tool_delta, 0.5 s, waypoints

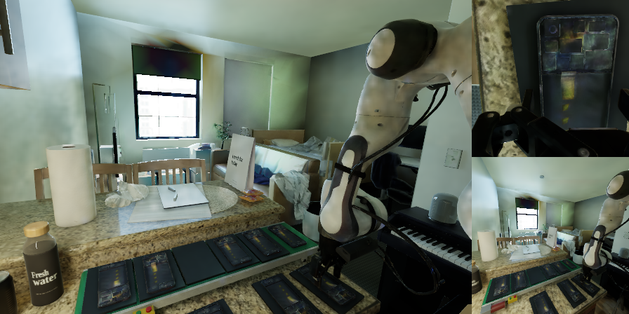R 314 528 644, 2 100 -3, -87 0 -50, 89. Camera 547, 1 20 98, 100 -4 0

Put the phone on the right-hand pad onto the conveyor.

R492500506500497497500
